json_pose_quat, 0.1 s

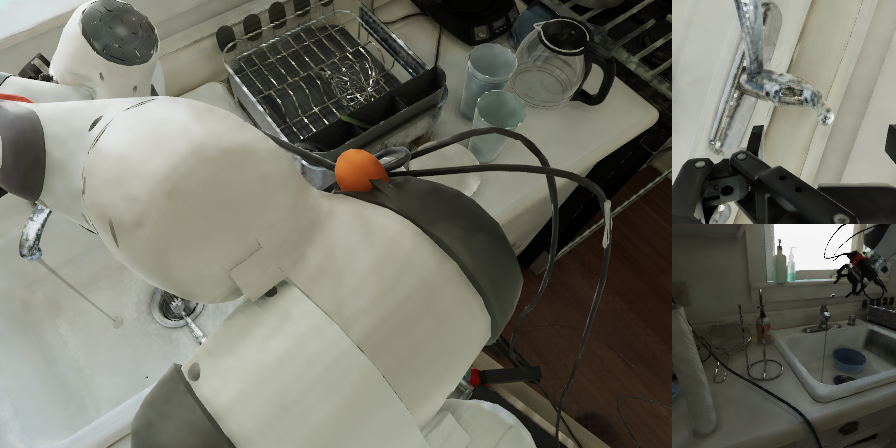R 720 -92 229, 65 11 -75, 74 13 66, 84. Camera 106 34 816, 28 -36 -89, -78 -63 0
{"arm": {"position": [0.720, -0.092, 0.229], "rotation": [0.227, 0.601, 0.717, 0.269], "gripper": 0.084}}

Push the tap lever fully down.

{"arm": {"position": [0.725, -0.091, 0.231], "rotation": [0.232, 0.602, 0.713, 0.273]}}
